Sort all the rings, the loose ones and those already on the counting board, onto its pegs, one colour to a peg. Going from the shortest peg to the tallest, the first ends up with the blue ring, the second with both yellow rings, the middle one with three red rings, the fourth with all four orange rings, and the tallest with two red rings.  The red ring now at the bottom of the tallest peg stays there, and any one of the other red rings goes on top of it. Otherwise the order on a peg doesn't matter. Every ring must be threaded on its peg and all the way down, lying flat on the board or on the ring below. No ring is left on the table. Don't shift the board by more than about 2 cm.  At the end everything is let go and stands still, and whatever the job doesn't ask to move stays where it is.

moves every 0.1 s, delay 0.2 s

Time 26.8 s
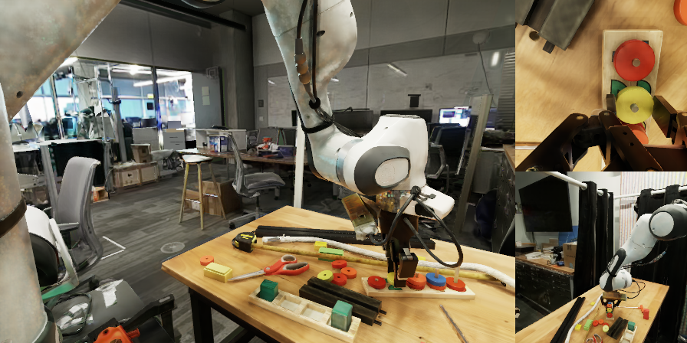C511 R572589388506599509509490599035e491447340

R502501496496501499530
R501500496496501499530
R501500496497501499530
R500500497498501500523
R500500498499501500515
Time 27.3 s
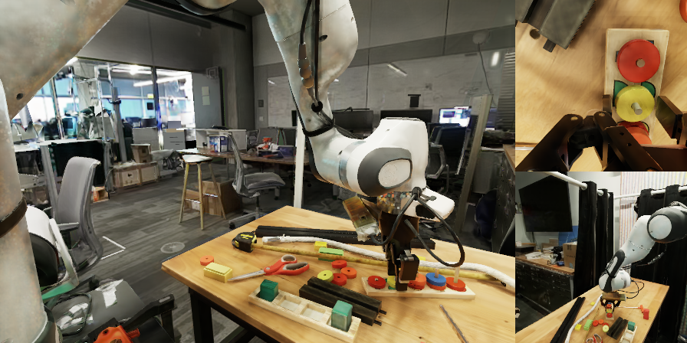C511 R572589387507600506509493599050e492448341

R500500499500501500507
hold
hold
hold
hold
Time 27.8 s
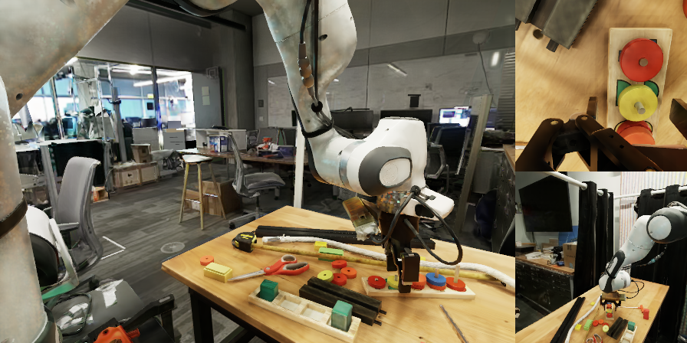C511 R572589387507600505510494599065e491448342

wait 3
R495499501499499501500
R490498502499499502500
R484498502498498503500
R481497502497498503500
R480496501497498503500
R482495500497499503500
R485494498498499503500
R486494496498499502500
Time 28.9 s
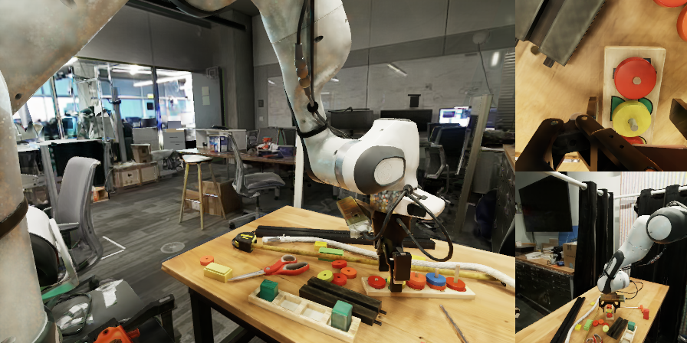C511 R568590389503600503508497600065e490448343

R487494495498499502500
R486494496498499502500
R485495496498499502500
R487494496
R489493495
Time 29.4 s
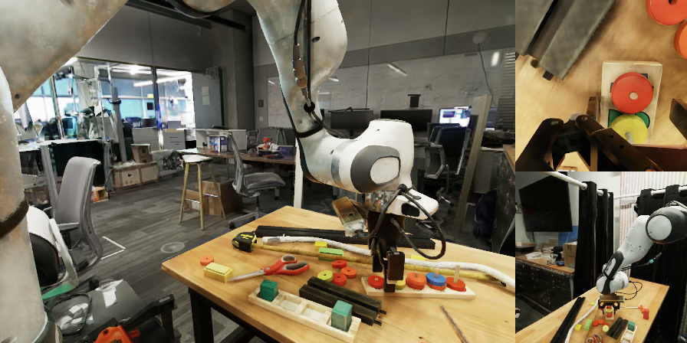C511 R565591389501600501507499600065e489448344

R491493494
R493492494
R493492494
R493492495
R493492496
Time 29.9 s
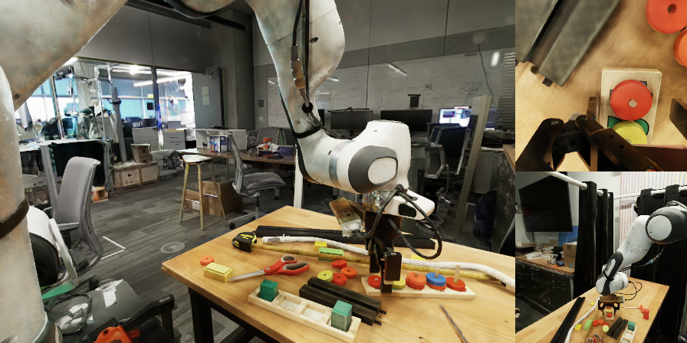C511 R564591389501600500507500600065e489447344

R495494497
R497497498
hold
hold
R501502501
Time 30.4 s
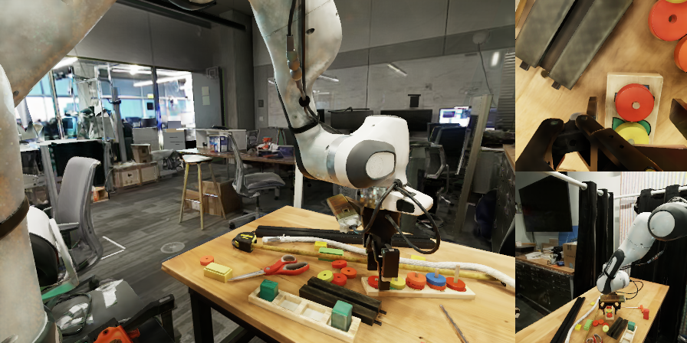C511 R562589388500600500507500600065e488446343

R502502501
R502502501
R502502501
R502502501
R502502501
R502502501
R502502501
R502502503500501500494
R501502505500501500494
R501502505500501500488
R501502504500500500492
R502502504500500500495
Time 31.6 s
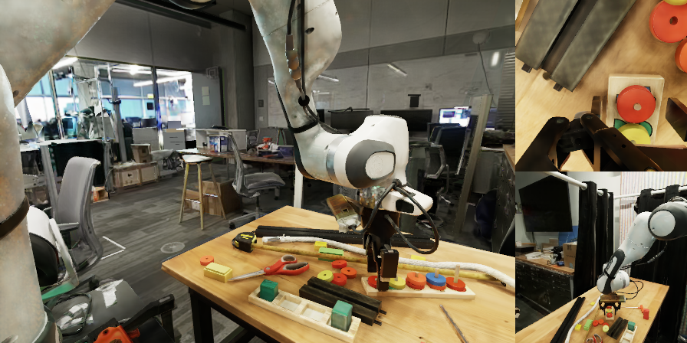C511 R562589388500600500507500600057e487446343

R503502503
R503502503
R503502503
R502502502
R502501502
hold
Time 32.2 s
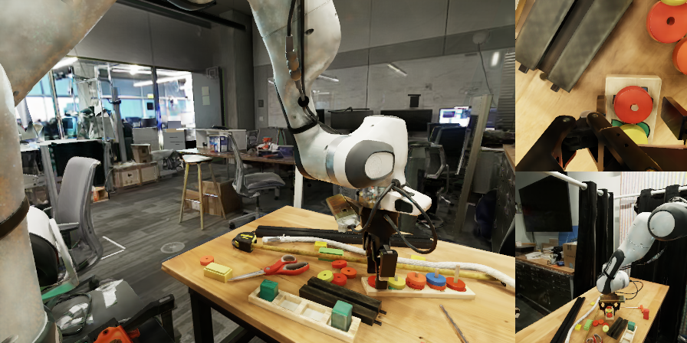C511 R562589389500600500507500600051e488446343

hold
R499500500500500500460
R499499499500500500460
R499500499500500500460
R499499499500500500460
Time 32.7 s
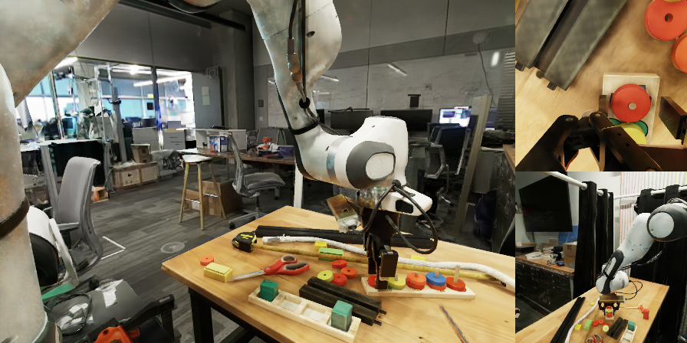C511 R562590389500600500507500600039e488446344

R499500499500500500464
R499500499500500500464
R499500499500500500464
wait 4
R497495498
R495491496
R494485496
R494479496
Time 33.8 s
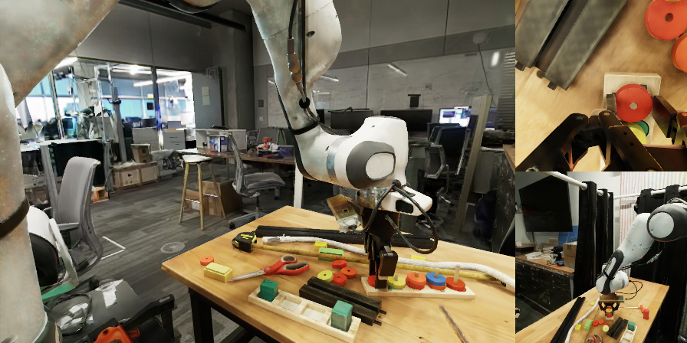C511 R562590389500600500507500600035e487446343

R494475497
R494472497
R495471497
R495470497501500499490
R506465495502500496490
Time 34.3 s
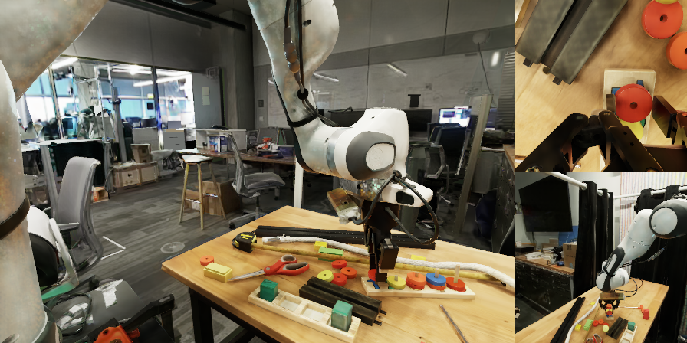C511 R562584389500600500507500600035e485443342

R516460494504500493490
R529467492505500492490
R538476492505500492490
R544487492505499492490
R536494494504498493490
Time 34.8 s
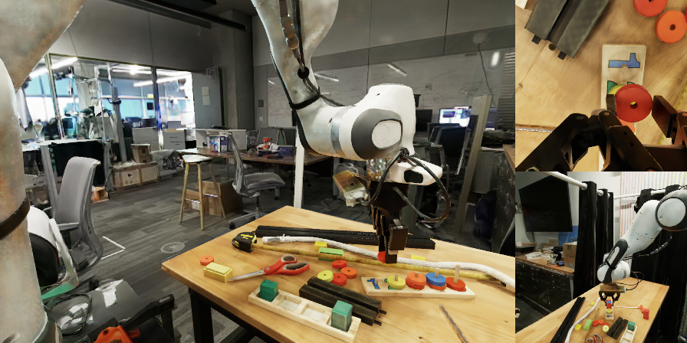C511 R569573388506600503509496600035e484439339

R541497497504497493490
R546500500505497492490
R551501502505497492490
R543503503505497494490
R540503504505498494490
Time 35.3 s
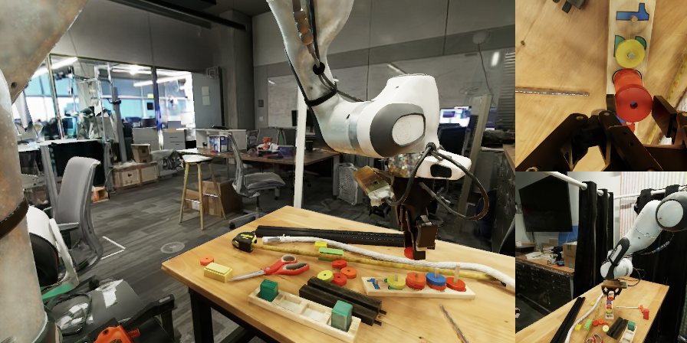C511 R582571384514599506509493599035e487440337

R537503506505498495490
R534502507505498495490
R531501507505498495490
R528501507505498496490
R523501506505498496490
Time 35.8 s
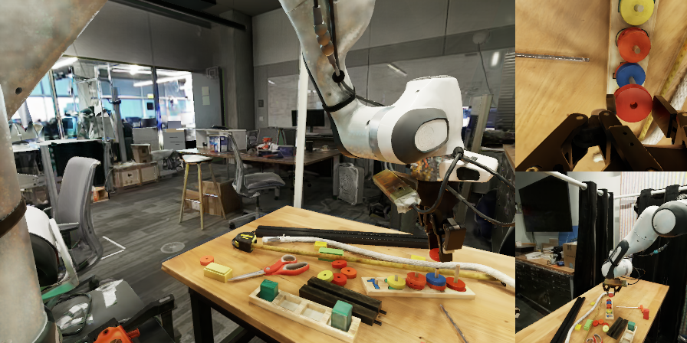C511 R593571383519598508508491599035e491444337

R519504507505497497490
R516506506505497497490
R515508506504498498490
R515509506504498498490
R515508506504498497490
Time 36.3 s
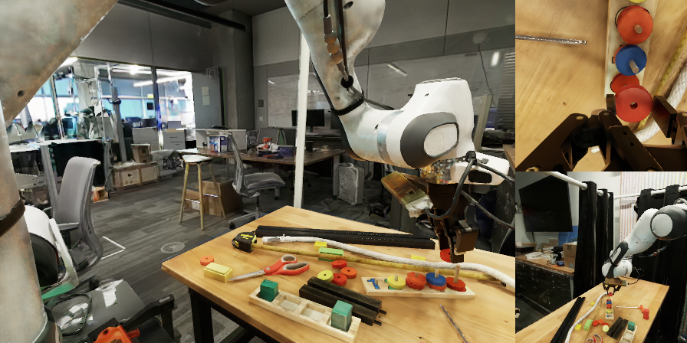C511 R597572382521597509508489599035e494446337

R513506507504498497490
R511504506504498498490
R509502506504498498490
R509500506504498498490
R509500506504498498490
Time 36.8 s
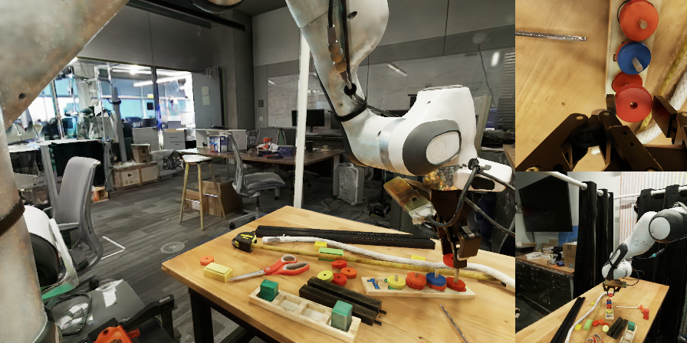C511 R598574383522597510507489599035e495448337

R508500506504498499490
R507500504503499499490
R505500502
R503501501
hold
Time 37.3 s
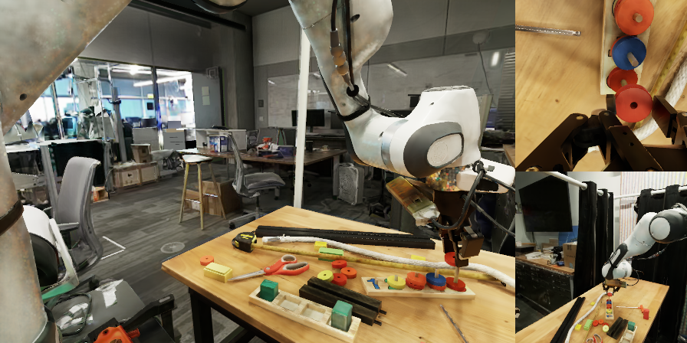C511 R600574384523597513506485599035e496449336

hold
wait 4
R502500500
R504502500
R504503501
R504505500
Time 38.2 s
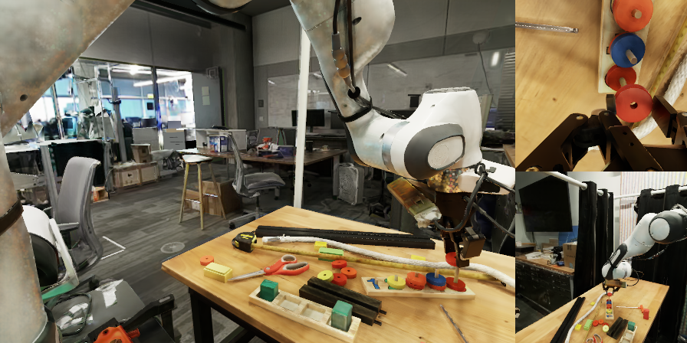C511 R601574384523596514506485599035e497450336

R503505500
R503504500
R503503500
R502502499
R501501499
